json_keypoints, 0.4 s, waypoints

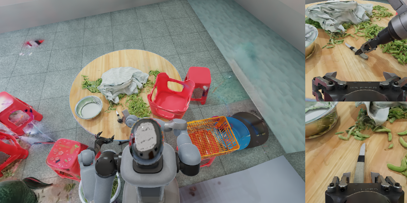R 483 276 14, 46 48 -75, 59 -79 -15, 46. L 302 334 113, 78 -22 -59, -27 -96 1, 103. Camera -191 -28 1330, 55 1 -84, 0 -100 -1
{"right": {"points": [428.2, 218.2, 103.5, 463.5, 301.9, 18.5, 502.3, 249.5, 8.6]}, "left": {"points": [208.8, 360.1, 183.0, 285.9, 274.4, 113.0, 318.8, 393.1, 112.3]}}

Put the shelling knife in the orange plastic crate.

{"right": {"points": [427.5, 218.9, 103.3, 476.6, 285.0, 15.3, 489.2, 267.7, 12.0]}}
